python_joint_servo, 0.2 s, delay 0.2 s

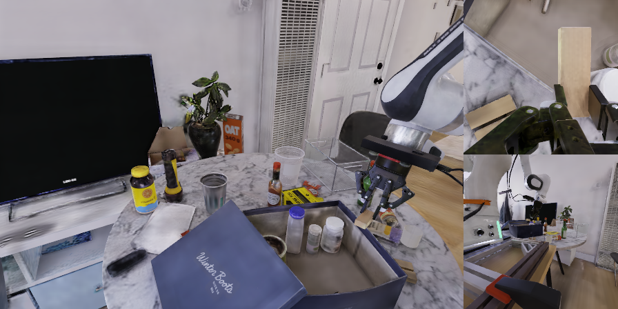R joints 19 -3 -31 -154 40 144 42, 390 -27 168, 5 39 -92, 100 -1 5, 25. Camera 254 579 577, 65 -62 -43, -69 -72 0
arm.servo_j([0.324, -0.044, -0.549, -2.691, 0.692, 2.522, 0.730])
arm.gripper.move(0.025)

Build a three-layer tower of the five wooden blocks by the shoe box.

arm.servo_j([0.267, 0.062, -0.620, -2.753, 0.728, 2.577, 0.190])
arm.gripper.move(0.000)
